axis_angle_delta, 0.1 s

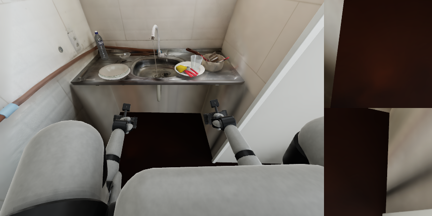R 585 -280 -106, 73 -13 -67, 3 -97 23, 89. L 576 286 -119, 71 14 -69, -1 -98 -21, 89. Base. Camera 64 62 516, 70 -1 -72, -2 -100 -1

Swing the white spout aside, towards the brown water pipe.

right position: 0.0 0.0 0.6
left position: 0.0 0.0 0.6; rotation: -1.00 0.00 0.08 0.1; gripper: 8.9
